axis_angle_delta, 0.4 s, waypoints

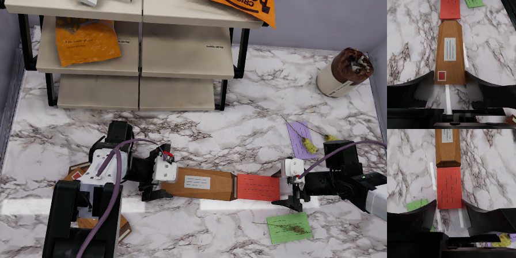R 288 -139 44, 9 78 -62, 99 -11 0, 67. L 315 138 18, -9 -91 -40, -99 10 0, 80. Camera 144 210 858, 35 -15 -92, -3 -99 15

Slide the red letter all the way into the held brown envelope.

right position: 0.1 0.4 -1.3; rotation: -0.94 0.32 -0.13 1.6; gripper: 5.6
left position: 0.6 -0.1 0.0; rotation: 0.53 -0.85 0.00 1.5; gripper: 6.7
